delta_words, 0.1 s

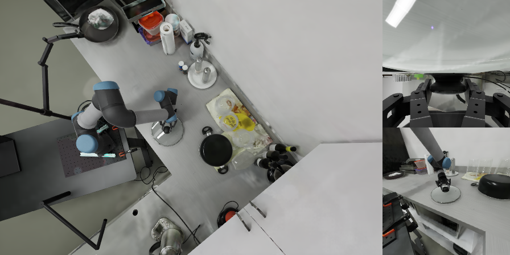R -165 1418 124, -17 33 -93, 98 0 -18, 42. Camera 1473, 1 100 10, 100 -1 0

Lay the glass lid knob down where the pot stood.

R up 8 away 2 tipaway 0 close 40
